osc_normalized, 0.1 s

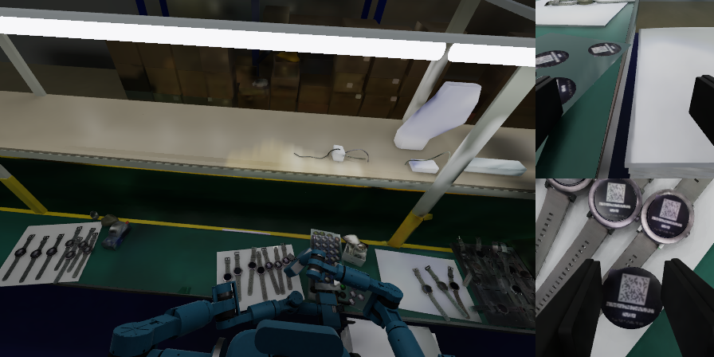R 508 -34 77, 24 29 -93, 77 -63 0, 31. L 344 -318 15, 10 -96 -27, -100 -10 0, 72. Camera -73 59 1272, 70 5 -71, 9 -100 3

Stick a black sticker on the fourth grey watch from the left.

[-0.019, 0.125, 0.010, 0.015, -0.007, 0.018, 0.43, 0.000, 0.000, 0.000, 0.000, 0.000, 0.000, -1.00]
